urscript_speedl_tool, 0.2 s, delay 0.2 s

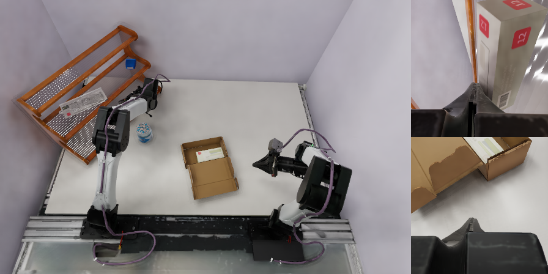R 238 883 417, -91 29 30, 31 0 95, 0. L -342 906 732, -70 46 54, 37 89 -27, 0. Camera 969, 4 85 52, 100 -5 0

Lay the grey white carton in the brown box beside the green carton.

speedl(in_tool([0.000, 0.000, 0.000, 0.00, 0.00, 0.00]), a=5) # right
rq_move(255) # right
speedl(in_tool([0.005, 0.000, -0.001, 0.00, 0.02, -0.02]), a=5) # left
rq_move(255) # left
